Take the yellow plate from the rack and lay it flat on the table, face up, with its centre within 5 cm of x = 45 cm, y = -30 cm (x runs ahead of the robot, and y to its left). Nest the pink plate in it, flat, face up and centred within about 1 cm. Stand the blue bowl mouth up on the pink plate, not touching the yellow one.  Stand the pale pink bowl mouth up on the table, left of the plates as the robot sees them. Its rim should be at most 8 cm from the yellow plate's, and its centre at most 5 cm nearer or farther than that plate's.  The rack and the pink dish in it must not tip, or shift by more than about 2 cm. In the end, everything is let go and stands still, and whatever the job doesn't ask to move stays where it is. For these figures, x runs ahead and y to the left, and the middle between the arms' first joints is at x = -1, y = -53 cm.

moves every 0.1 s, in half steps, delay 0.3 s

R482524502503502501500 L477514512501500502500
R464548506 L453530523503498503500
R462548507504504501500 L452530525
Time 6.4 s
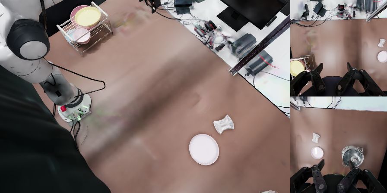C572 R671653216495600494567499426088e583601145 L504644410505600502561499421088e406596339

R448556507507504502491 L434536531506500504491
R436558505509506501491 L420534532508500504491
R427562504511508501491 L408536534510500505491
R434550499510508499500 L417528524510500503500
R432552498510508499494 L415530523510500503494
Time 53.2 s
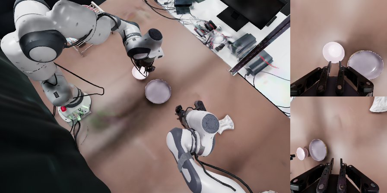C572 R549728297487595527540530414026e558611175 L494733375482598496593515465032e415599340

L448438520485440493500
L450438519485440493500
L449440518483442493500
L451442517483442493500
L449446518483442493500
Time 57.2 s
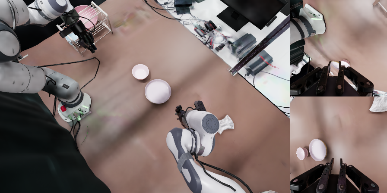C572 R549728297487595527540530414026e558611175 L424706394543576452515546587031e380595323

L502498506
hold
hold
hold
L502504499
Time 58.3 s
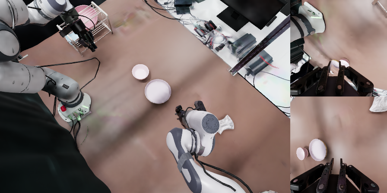C572 R549728297487595527540530414026e558611175 L424705395544576453514546588031e380595323

L472504505492484501500
L446506510486470503500
L422506512480456503500
L407508513477450501500
L403508512475448502500
L407508513475450502500
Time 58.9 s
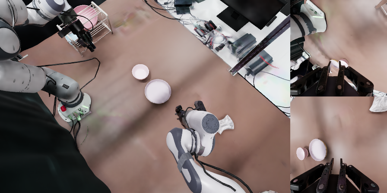C572 R549728297487595527540530414026e558611175 L418706396550573454501552585031e379595325

L409508512474450505500
L412508513474450505500
L412508513473450503500
L414510515473450503500
L414510515473448503500
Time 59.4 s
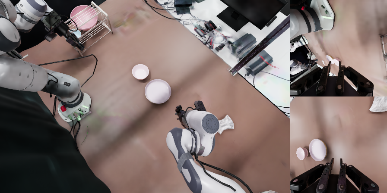C572 R549728297487595527540530414026e558611175 L402708398562568461476564573031e379595328

L414510515473448503500
L414508515473448503500
L412508515475448500500
L412508515475450500500
L413510517475450500500
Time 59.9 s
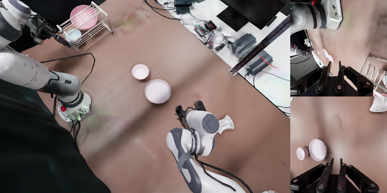C572 R549728297487595527540530414026e558611175 L383710401572564473452574547031e378595334

L418514520473450501500
L421516523473448501500
L429522527473448501500
L434526531473448503500
L442530535472450499500
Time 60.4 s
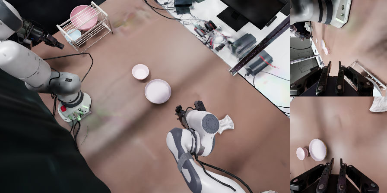C572 R549728297487595527540530414026e558611175 L369711404577562486440578520031e377596341

L448534539470452498500
L455540543469454496500
L459544546466454495500
L466548550466456493500
L471550552465456491500
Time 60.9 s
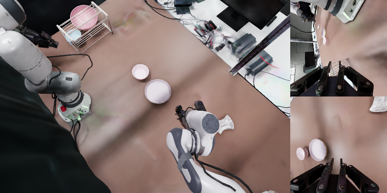C572 R549728297487595527540530414026e558611175 L359715412579561500439578486031e375599351

L477552556465454491500
L482554557465454491500
L484556558465454491500
L484554558465456491500
L485542541475468494500
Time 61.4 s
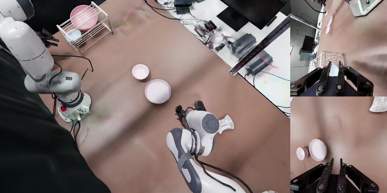C572 R549728297487595527540530414026e558611175 L355724423580559511451574453031e375605365

L486540534477470495500
L489536529482470496500
L491534529482470496500
L490528520487476498500
L494526513494484494500
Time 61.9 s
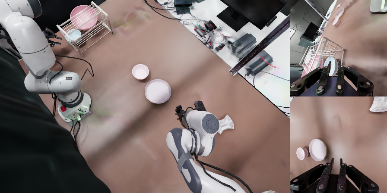C572 R549728297487595527540530414026e558611175 L354732432580558516467565432031e375611375

L496524508499490492500
L499522504501494491500e490526527
L501520504502496489500e489528529
L503520503504496488500
L503520501507498489500
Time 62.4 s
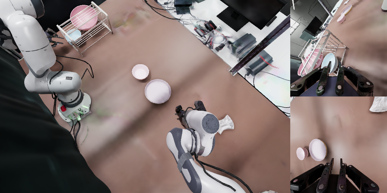C572 R549728297487595527540530414026e558611175 L355736436580557520475562426031e375614379

L499518498507498489500
L497512497506498492500
L494504496506498494500
L492500496507498496500
L494496496508498497500
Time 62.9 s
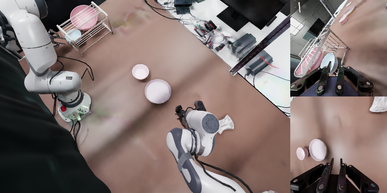C572 R549728297487595527540530414026e558611175 L357739437583552521479563425031e374618383

L494496496506498498500
L496498495
L499498496
L501496497
L504496499
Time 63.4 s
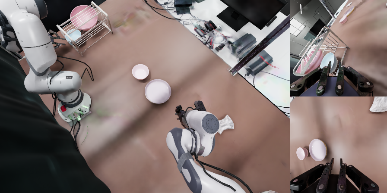C572 R549728297487595527540530414026e558611175 L355740437583551522480564426031e373619384

L506498500
L506498500
L504498499
L504498499
L501498497
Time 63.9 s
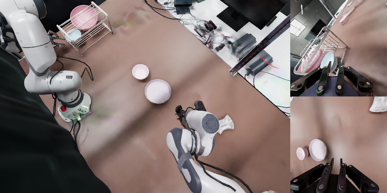C572 R549728297487595527540530414026e558611175 L355740436584550522481565427031e372619384

L501498497
L501496497
hold
hold
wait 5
L500504500
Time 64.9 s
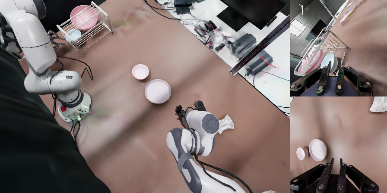C572 R549728297487595527540530414026e558611175 L356739436584549523481566427031e372619384

L500504500
L500504500
L500504500
hold
hold
hold
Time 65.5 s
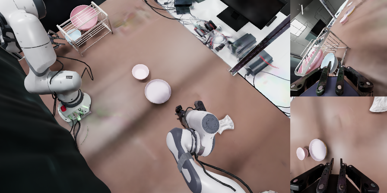C572 R549728297487595527540530414026e558611175 L356739436584550523481565427031e372619383

hold
L513508502
L527514505
L525514506
L531516510
L530516513
L524512513
L522512514
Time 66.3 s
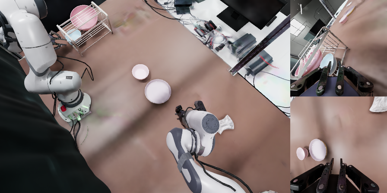C572 R549728297487595527540530414026e558611175 L359741436583551521480564426031e374619384

L519510512
L519510512
L517510511e515508512
L518512511e515508512
L517514511
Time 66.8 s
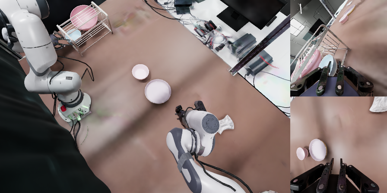C572 R549728297487595527540530414026e558611175 L363743437583551521480564426031e375619384

L513514508
L504514507
L499512504
L498512505
L496510506
